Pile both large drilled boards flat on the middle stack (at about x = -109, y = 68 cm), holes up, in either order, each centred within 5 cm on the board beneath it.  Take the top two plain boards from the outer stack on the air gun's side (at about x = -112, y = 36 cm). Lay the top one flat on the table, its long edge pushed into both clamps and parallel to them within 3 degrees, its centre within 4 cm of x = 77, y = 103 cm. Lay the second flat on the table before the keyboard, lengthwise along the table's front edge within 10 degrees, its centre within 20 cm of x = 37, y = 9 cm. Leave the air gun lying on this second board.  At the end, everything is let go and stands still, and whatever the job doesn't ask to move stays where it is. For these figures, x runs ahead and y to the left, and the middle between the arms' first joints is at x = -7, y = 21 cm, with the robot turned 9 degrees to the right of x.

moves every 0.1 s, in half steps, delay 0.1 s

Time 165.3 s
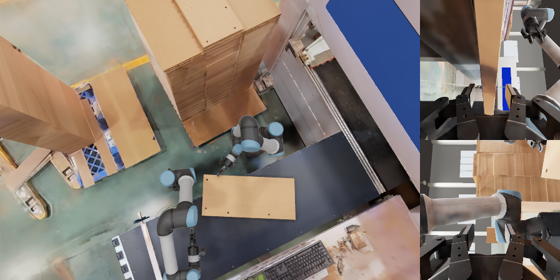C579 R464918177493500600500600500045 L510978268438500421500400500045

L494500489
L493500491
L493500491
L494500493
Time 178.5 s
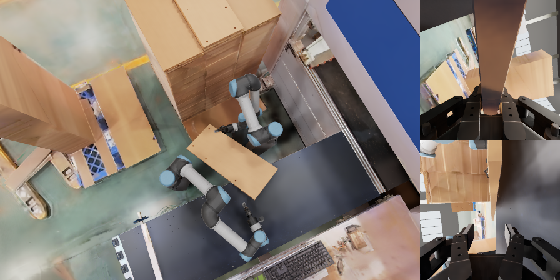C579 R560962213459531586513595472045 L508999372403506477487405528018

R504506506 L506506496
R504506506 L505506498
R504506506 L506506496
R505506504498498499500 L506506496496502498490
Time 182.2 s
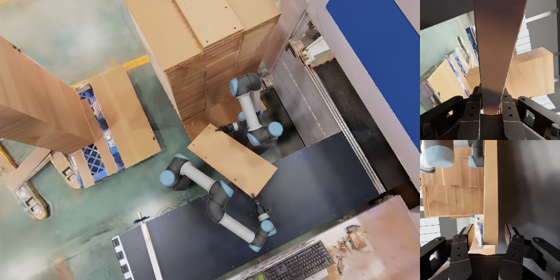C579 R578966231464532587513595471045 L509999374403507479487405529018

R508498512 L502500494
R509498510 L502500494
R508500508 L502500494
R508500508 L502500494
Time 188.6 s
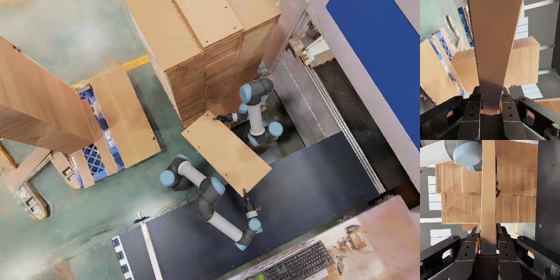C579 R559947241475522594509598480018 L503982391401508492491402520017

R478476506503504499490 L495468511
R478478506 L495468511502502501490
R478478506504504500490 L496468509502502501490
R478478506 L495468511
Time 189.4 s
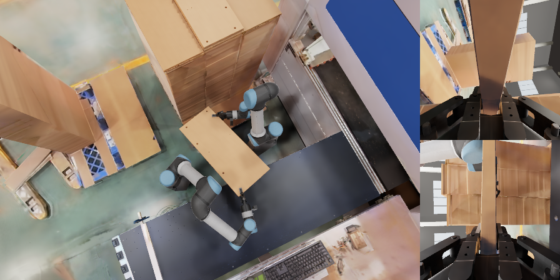C579 R552942242479518596507598483018 L502972395400507496493402517018

R480476507503504499490 L496468509503502499490
R478476506 L496466509504504500490
R480476507504502502490 L494466508
R480474507 L494466510
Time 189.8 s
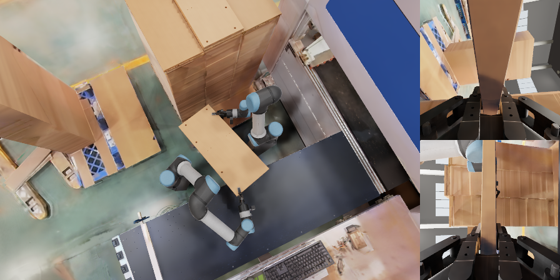C579 R548939243481517597507598484018 L501967397400507498493402516018

R482476506502502501490 L494470508502500501490
R465456511504506500490 L492438518506504502490
R448436515506508500490 L489404530507508503490
R439416522508510501490 L488374538507510503490
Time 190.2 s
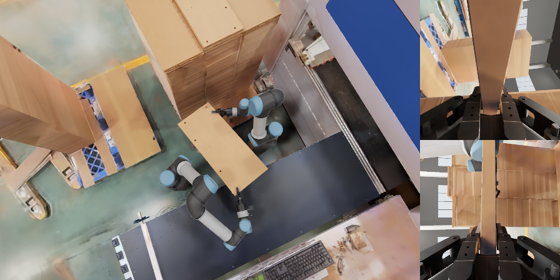C579 R544934244483515597506599486018 L500959400400507501493401514018

R443412522506508502490 L489374537507508503490
R445410523506508502490 L489374537507508503490
R447408523506508502490 L490374535507506503490
R450406527506508500490 L490374535506508502490
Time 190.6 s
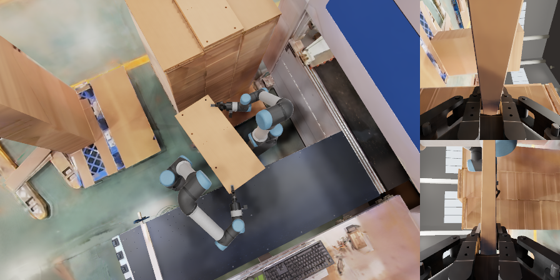C579 R533920248488511599504599490018 L499937407400505506496401510018

R452404526506508500490 L492372536506508502490
R453402528506508500490 L493372536506508502490
R455402529506508502490 L495370537507506503490
R456400532504508502490 L497370538507506503490
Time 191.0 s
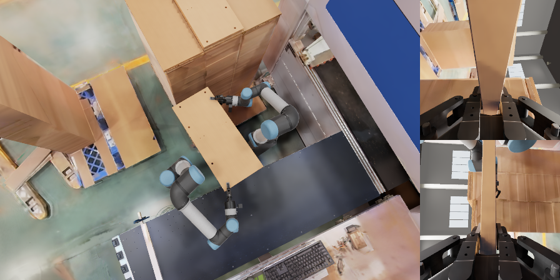C579 R525903253493507600503600493018 L498915413401504511497400508018

R458400532504508502490 L499370539507506503490
R459398535504508502490 L502370542506508502490
R463398537506506502490 L504372543506508502490
R463398541504508502490 L507372546506508502490
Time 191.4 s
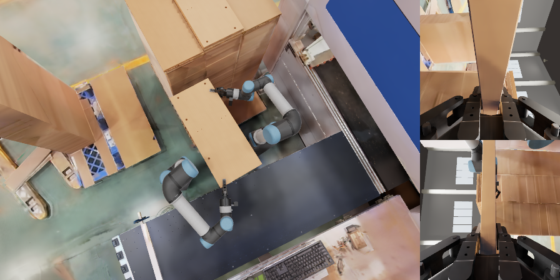C579 R519888258497505600502600495018 L498896419401503515498400505018

R464400544504508500490 L510372550506508502490
R465402553503510499490 L515374556506510502490
R466404555504508502490 L520378561506510502490
R468408565502510501490 L529386571506512502490
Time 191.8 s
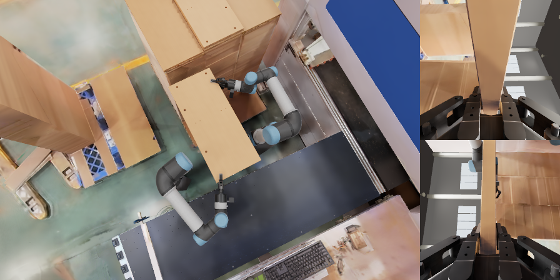C579 R513870265502502600501600498018 L499875428402502519499400504018

R470414572502510501490 L535394577506512502490
R479442561500508500490 L530426563504510502490
R487466542500506500490 L521454543504506502490
R493482527 L514474530
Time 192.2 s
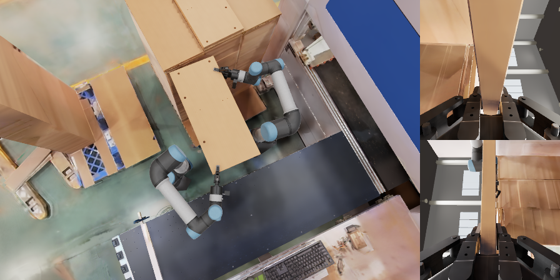C579 R508855278508501600500600499018 L505857440403501526500400502017

R493480527502504501490 L514472530502504501490
R495480528 L515472530
R493482527500504500490 L515472530502506501490
R493482527 L515474530
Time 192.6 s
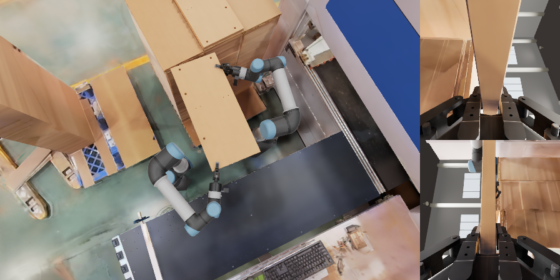C579 R507853281510500600500600500018 L506854444404501527500400502018

R492484525500504500490 L513476527
R495486528 L514478530502504501490
R494488530 L515480532
R495488533500502500490 L516482535502506501490
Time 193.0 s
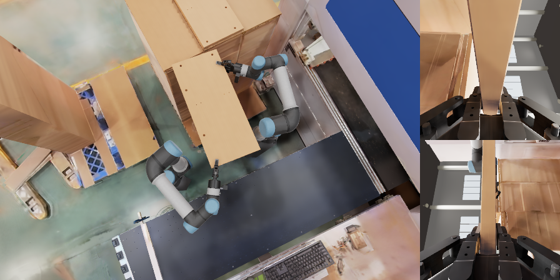C579 R506850287512500599500600500018 L509851449404501529500400501018

R493488532 L515482532
R495490533500504500490 L514482534
R495490533 L516482535502504501490
R495490533500504500490 L516482535
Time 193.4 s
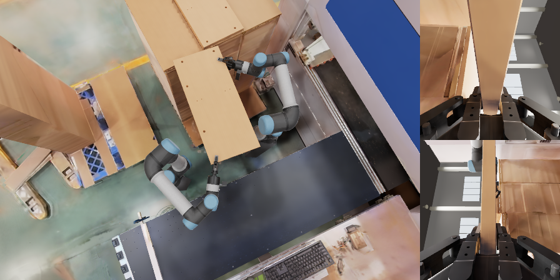C579 R506849292513500599500600500018 L511850455405500531500400501018

R495490528 L514482530
R494492530 L511484531502504501490
R496494531502502501490 L512486533
R494496534 L513488536
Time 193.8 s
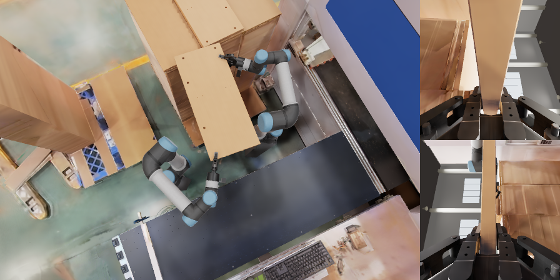C579 R505848297515500599500600500018 L513849460405500532500400501018

R494496534 L511488535502504501490
R494496534500502500490 L511488537
R494494534 L511488537
R493494536 L511488537502504501490
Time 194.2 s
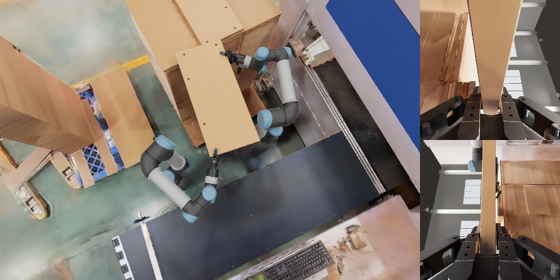C579 R505847302516500599500600500018 L515848465406500533500400501018

R496496531500502500490 L510488532
R496498531 L508490532
R496500531 L508492532
R494502534 L507494535
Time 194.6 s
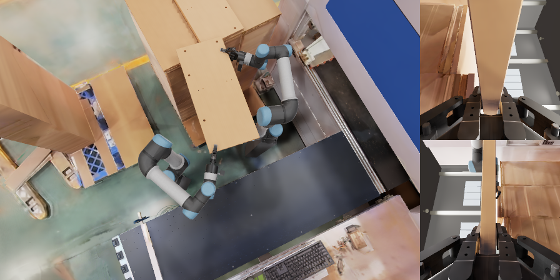C579 R504847308517500598500600500018 L516848470406500534500400501018

R494502534 L506492537
R493502536500502500490 L506492537
R494502534 L507494535502504501490
R493502532 L508494534
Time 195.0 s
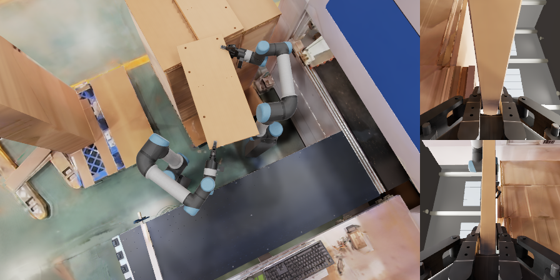C579 R504848314518500598500600500018 L517849476406500534500400501018

R494500530 L505492530
R496500520 L504490521
R496504516 L503496519
R496510514 L502500516
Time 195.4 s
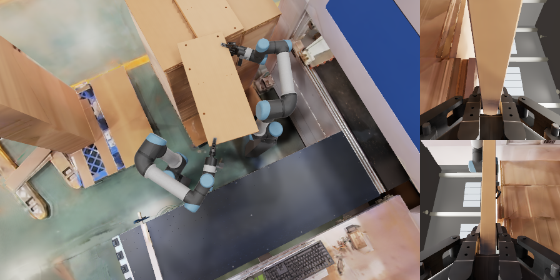C579 R503848319518500598500600500018 L517849481407500536500400501018

R495512517 L503504519
R496512516 L504502517
R496510514 L502502516
R496508514 L501502513
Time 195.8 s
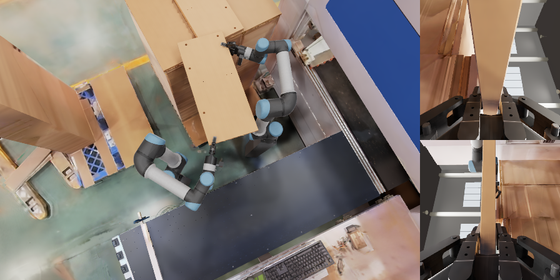C579 R503851321518500598499600500018 L517852484407500536500400501018

R497506512 L501500513
R495506511 L502498512
R496506509 L502498512
R496506509 L502498510
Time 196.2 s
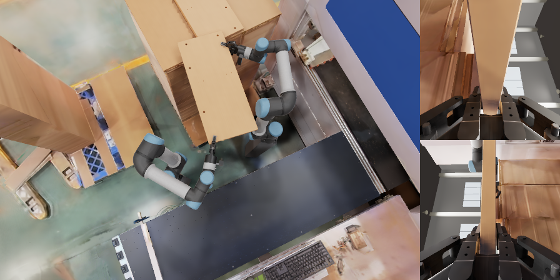C579 R503852323518500598499600500018 L517853485407500536500400501018

R497504507 L502498510
R497504507 L502496510
R495504507 L501496509
R495504507 L502496510
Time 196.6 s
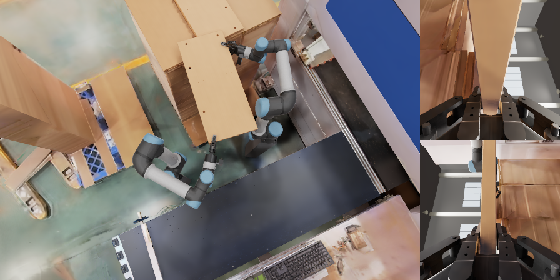C579 R503853324518500598499600500018 L517854486407500536500400501018

R495502507 L503494508
R498502506 L503494508
R498502506 L501494507
R498502506 L501494507
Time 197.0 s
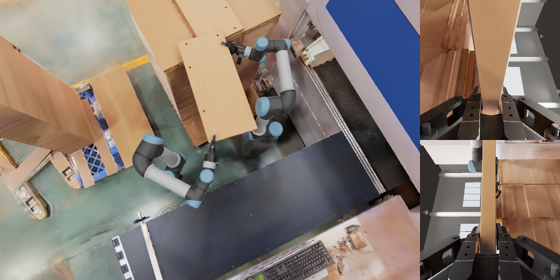C579 R503854325518500598499600500018 L517855487407500536500400501018

R498502506 L501494507
R496502505 L501494507
R496504505 L501494507
R498504506 L501494507
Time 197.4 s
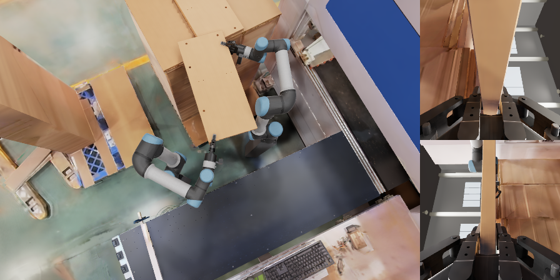C579 R503855326518500598499600500018 L517856488407500536500400501018

R498502506 L501494507
R498502506 L501494507
R497500503 L502494505
R497500503 L502494505
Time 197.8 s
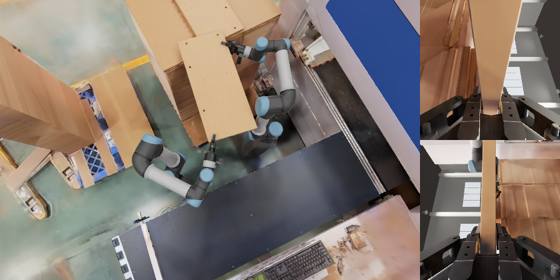C579 R503855326518500598499600500018 L517856489407500536500400501018

R497498501 L501494503
L500494504
L501494503
L501496503
L501496503
L501496503
L501496503501502498540
L501496503501502498540
L501496503502502501540
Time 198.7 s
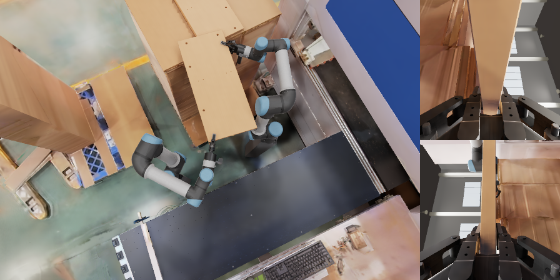C579 R503855327518500598499600500018 L517856489407500536500400501023

L502500501502500501531
L501502498500500500518
L500502500498500499505
hold
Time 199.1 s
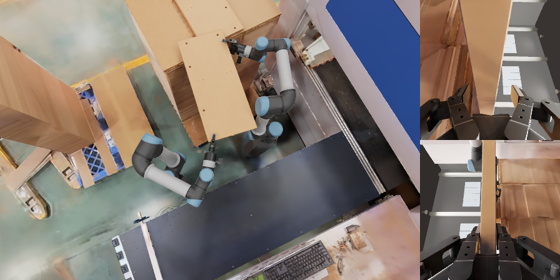C579 R503855327518500598500600500018 L517855489407500536500400500060

hold
hold
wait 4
L512502498
L524502499
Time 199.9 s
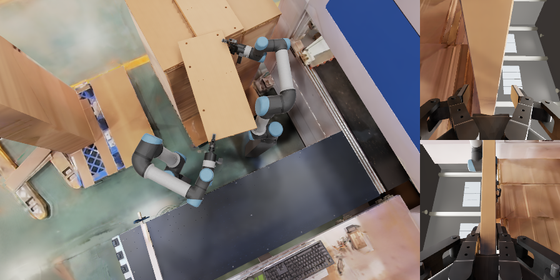C579 R503855327518500598500600500018 L518855489407500537500400500060

L533500499
L535498499
L524496499
L526496500
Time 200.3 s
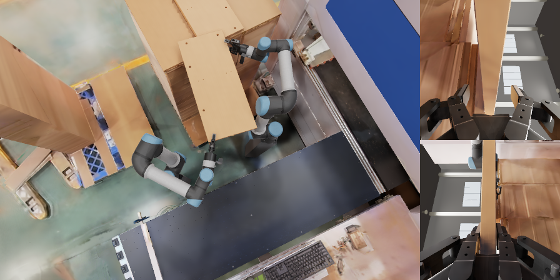C579 R503855327518500598500600500018 L522856489407500536500400501060

L528494501
L537494500
L537494500
L526496500
